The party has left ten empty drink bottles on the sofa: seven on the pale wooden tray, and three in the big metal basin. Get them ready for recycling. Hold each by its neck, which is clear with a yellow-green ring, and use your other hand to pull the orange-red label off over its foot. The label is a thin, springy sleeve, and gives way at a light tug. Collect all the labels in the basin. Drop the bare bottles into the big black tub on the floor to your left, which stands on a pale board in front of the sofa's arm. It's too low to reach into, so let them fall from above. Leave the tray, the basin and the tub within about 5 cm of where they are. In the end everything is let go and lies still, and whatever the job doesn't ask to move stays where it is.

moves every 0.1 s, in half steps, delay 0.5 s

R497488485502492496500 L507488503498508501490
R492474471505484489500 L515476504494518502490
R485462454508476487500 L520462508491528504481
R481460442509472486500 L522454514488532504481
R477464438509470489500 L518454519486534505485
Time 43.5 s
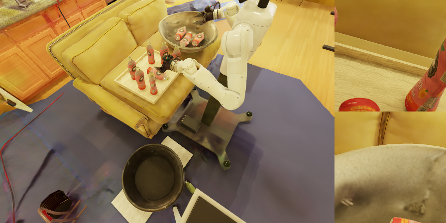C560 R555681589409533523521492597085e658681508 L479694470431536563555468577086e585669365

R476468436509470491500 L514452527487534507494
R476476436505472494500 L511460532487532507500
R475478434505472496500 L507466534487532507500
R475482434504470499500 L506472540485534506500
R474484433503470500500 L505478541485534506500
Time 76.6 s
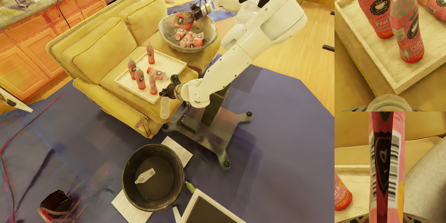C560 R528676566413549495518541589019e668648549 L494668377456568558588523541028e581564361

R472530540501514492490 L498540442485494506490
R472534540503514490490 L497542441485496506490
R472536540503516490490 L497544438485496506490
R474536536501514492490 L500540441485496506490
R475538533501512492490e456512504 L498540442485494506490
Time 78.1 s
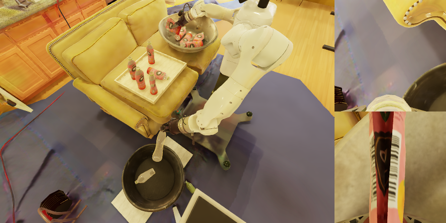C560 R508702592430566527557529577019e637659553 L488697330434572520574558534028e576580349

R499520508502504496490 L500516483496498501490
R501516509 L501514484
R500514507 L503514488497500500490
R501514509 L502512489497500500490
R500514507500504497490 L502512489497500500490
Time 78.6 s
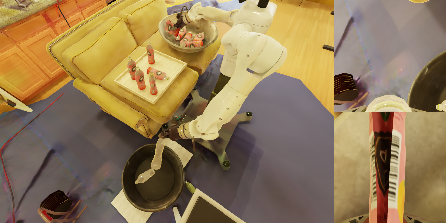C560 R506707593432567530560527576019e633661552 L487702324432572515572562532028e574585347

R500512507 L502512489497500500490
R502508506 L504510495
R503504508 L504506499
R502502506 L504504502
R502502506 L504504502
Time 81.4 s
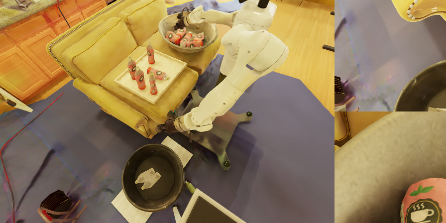C560 R508696582432557545557504582084e636663550 L484700338435574518573554541054e575581348

R492490424521486505500 L493480559511500495500e494482512
R494494423519484506500 L495482558511502495500
R494494423519484506500 L493480559511502495500
R497496424519484506500 L494480556511500495500
R497498424519484506500 L494480556511500495500
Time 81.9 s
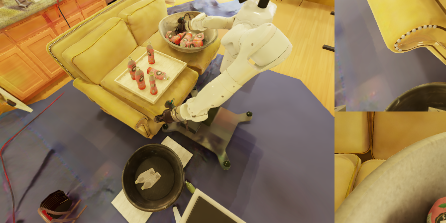C560 R506692567427547549551490586084e636666547 L482697351439575525575546546054e576578350

R497500424519482506500e509512486 L494480556511502495500
R498498422519480509500e509512486 L492478557511502495500
R501500423516480508500 L494478556511502495500
R501502426517480507500 L495480558512502496500
R501500426519480509500 L495480558512502496500
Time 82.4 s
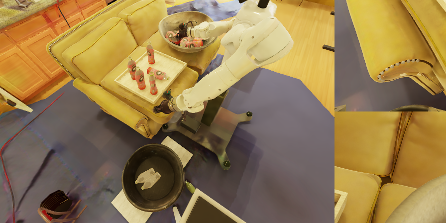C560 R504689548417532547540474588084e637668545 L481692366443576533578536551054e576575352

R501502426519478509500 L495478558514502495500
R500502428520476510500 L493478559514502495500
R501502430520478510500 L493480559512502496500
R503506429520478508500e505502496 L494480561512504496500
R502502427520476510500 L494478561514504495500
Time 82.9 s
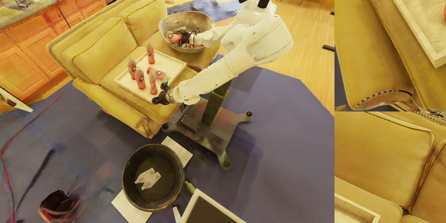C560 R504687532409518537529463588084e639669543 L480688379447575540580528553054e577575352

R504504430518474512500 L494478561514502495500
R504506430520474510500 L494480561512502496500e488502501
R503502432520474510500 L496482560512504496500e486502501
R504502430518472512500 L498484558513504493500
R502502459512484506500 L498490536508502497500
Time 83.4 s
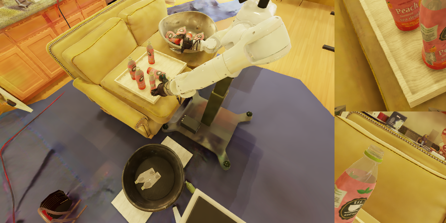C560 R504685514402502520516449584084e639669544 L479683393451572549582518555054e576576352

R501506467511486505500e500502497 L496492532506504498500
R500498458513482508500 L496492535508502497500
R500502463512484506500 L494490536508502497500
R500502476506490505500 L495492521
R496500478505490504500 L495496521504502499500
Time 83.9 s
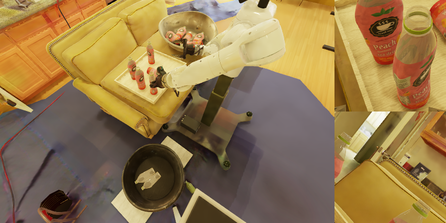C560 R505685496401490497504436577084e637668545 L479678407456569558584508554054e573577351

R495500479505490504500 L495498521506502498500
R493496480506490505500 L494500519
R494500482505492504500 L492500513503500500500
R494500485504492502500 L492500513504500499500
R496500484504492502500 L495500513
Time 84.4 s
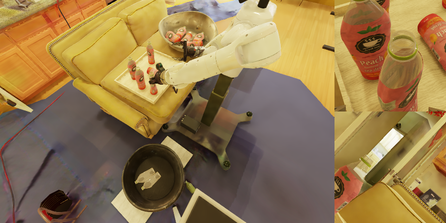C560 R505685488402485484499430572084e636668545 L478677414458567562585504553054e571579350

R494498485505494504500 L494498512503500500500
R496500488504496502500 L494498509
R498500494 L497500507
L497498502
hold
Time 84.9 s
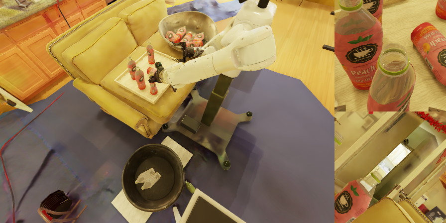C560 R503684484405482476496427568084e634668546 L477678418460565564585501552054e569581350

hold
L488512518
L476526532
L474532539
L471530538
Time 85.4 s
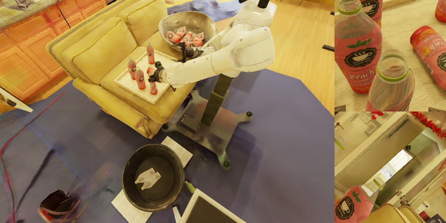C560 R503684483405482474496426567084e632668546 L477677419460565565585501553054e567583349

L472530540
L472530540
L477524529
L484516522
L489508508500500500490
L494502502500500500490
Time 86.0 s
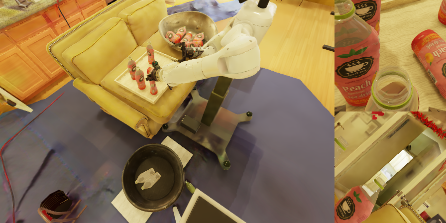C560 R503684483405482474496426567084e632668546 L471685429460564565585500552054e559590348

L496500495500500500481
L499500498500500500481
L499500498500500500481
L499500498500500500481
L499500498500500500481
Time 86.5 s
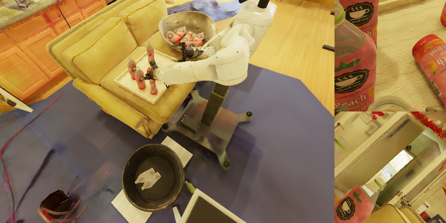C560 R503684483405482474496426567084e632668546 L468688434460564565585500552048e554596348

L499500498500500500481
L500500500500500500490
L500500500500500500490
L501478502504500499490
L504456505508500497490
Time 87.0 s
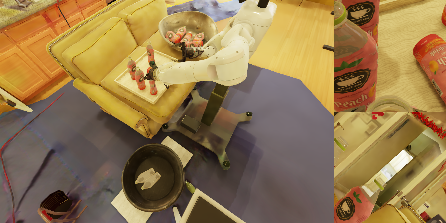C560 R503684483405482474496426567084e632668546 L467688433460564565585500552029e554596348

L506438515520502493490
L513434525530504491490
L512448523533502488490
L513462525533502488490
L518474536533504488490
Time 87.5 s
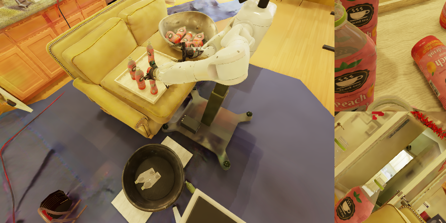C560 R503684483405482474496426567084e632668546 L468685433461563567585497552029e555595348

L521480539532504487490
L522486544534504485490
L521490546535504487490
L523494550534504485490
L521496546531502488490
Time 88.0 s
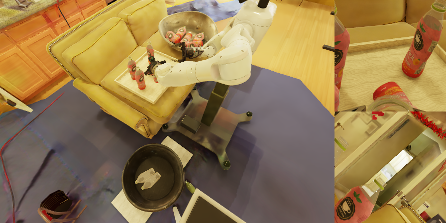C560 R503684483405482474496426567084e632668546 L472672441469544584585474545029e555597348

L511498529519502492490
L510486527520504490490
L509466533529504489490
L509464526527504490490
L501468509521502492490
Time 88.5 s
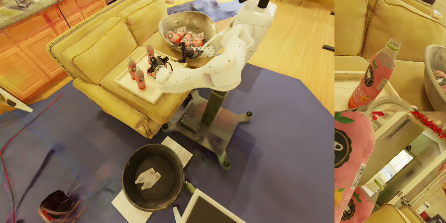C560 R503684483405482474496426567084e632668546 L478669454476520595582452531029e550605348

L496482501509500496490
L498496501
hold
hold
hold
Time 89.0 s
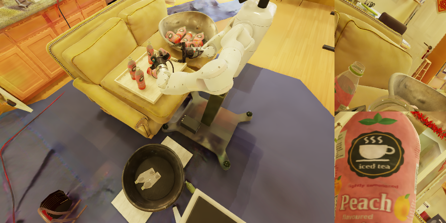C560 R503684483405482474496426567084e632668546 L480662460480502598578440517029e546611349

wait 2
R477498492
R453496487
R441490486
R439490490
R450492492
R462494495
R481500501500500500490
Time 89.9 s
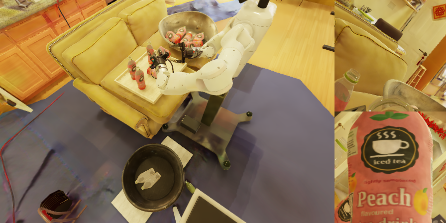C560 R499683480405482473495426567084e629669544 L480662460480501598578440517029e546612350

R492500503500500500490
R498502504500500500481
R500504503500500500481
R500504503502500499481
R500504503502502499481 L503498500
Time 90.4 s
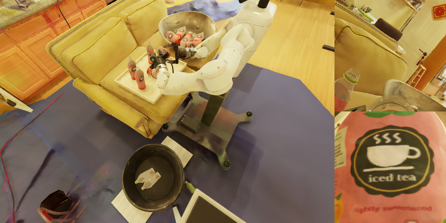C560 R488681478405482473495426567082e621671541 L480662460480501598578440517029e546612350

R500504503502502499481
R500504503499500498490
R500504503499500498490
R502506506500500500490 L497488490
R504506509 L492478479
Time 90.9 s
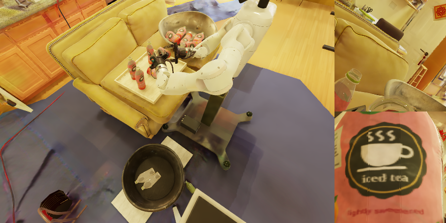C560 R488681478406481473495426567066e621671541 L479662459480502598578440517029e546611350

R506512518 L480460462
R505520531 L467446450
R504528539502506496490 L457444447501494504490
R501540556504510492490 L445438441500490507490
R506530540504506495490 L450442440499492506490
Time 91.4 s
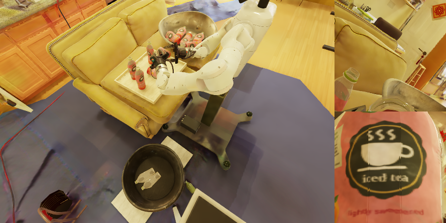C560 R488680477406480472495426568065e621671541 L481661458482502598578439516029e547610349

R507512520e517502500 L462452451500496503490
R508506514500500500481e514502499 L468456452
R500500500500500500481 L500500500500500500490
R500500500500500500481 L500500500
R501496494498498501481 L503504500
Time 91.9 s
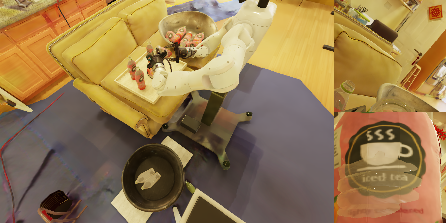C560 R490683482405482473495426567064e623670542 L477650449482501598578439515029e550605348

R503490490498498501490 L501500494
R501492494498498501490
R505490496498498504490 L484484477
R507490503 L470468458498496501490
R506492505500498503490 L465468458498494504490
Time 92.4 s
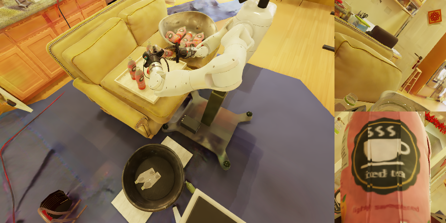C560 R490686485405483474495426567054e625670542 L474644444482500598578439514029e552603347

R514494527490496497481 L472490451488494504490
R522496548481496491481 L480508441480494502490
R526490563476500483481 L480522431474492504490
R526484557472498481481 L486536436471492504490
R525474556470498482490 L487544438469492505490
